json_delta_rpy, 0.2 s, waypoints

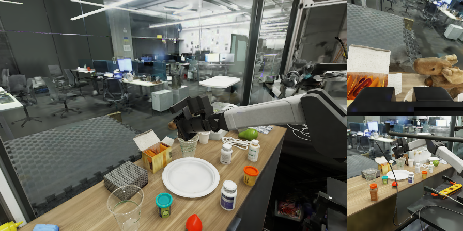R 709 -73 127, 89 -18 -42, -10 -97 22, 3. Camera 300 416 472, 63 -69 -36, -75 -66 -2

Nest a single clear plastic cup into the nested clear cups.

{"arm": {"position": {"x": 6.4, "y": 2.4, "z": 5.7}, "rotation": {"roll": -0.5, "pitch": -2.2, "yaw": 0.5}, "grip": 0.02}}
